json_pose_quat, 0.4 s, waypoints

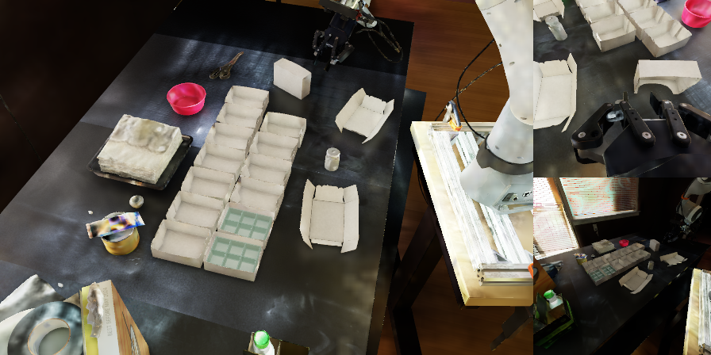R 391 -461 92, 47 53 -70, 74 -67 -1, 42. Camera 580 717 916, -1 -65 -76, -100 1 0
{"arm": {"position": [0.391, -0.461, 0.092], "rotation": [0.162, -0.845, -0.370, -0.350], "gripper": 0.042}}

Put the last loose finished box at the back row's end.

{"arm": {"position": [0.436, -0.419, 0.032], "rotation": [0.153, -0.848, -0.366, -0.350]}}
